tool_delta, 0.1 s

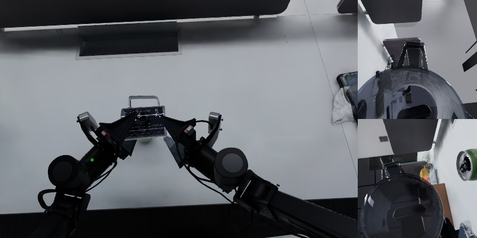R -40 613 240, -75 13 65, 4 99 -15, 88. L -115 611 262, 66 -5 75, 1 -100 -7, 75. Camera 864, -2 91 40, 100 2 0

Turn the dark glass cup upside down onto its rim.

R499497515501500499500 L500500500500500500460
